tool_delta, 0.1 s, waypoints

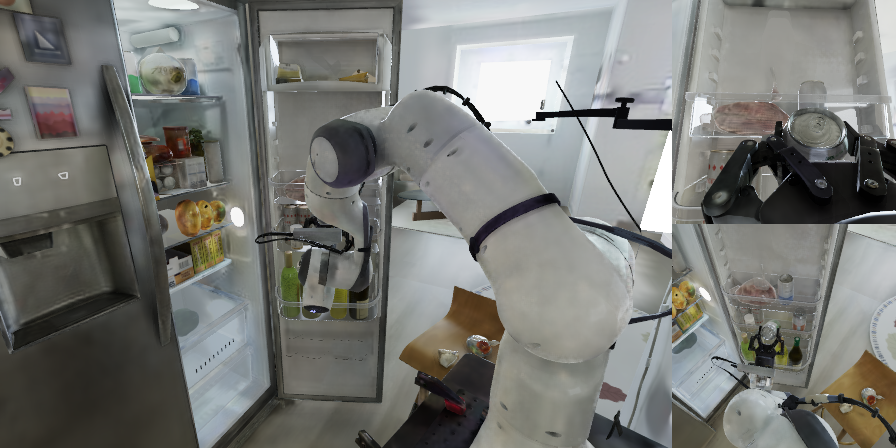R -27 303 1037, 6 -53 85, 100 -2 -8, 67. Camera 1384, 0 32 95, 100 0 0

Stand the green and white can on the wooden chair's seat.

R516533475489497502460
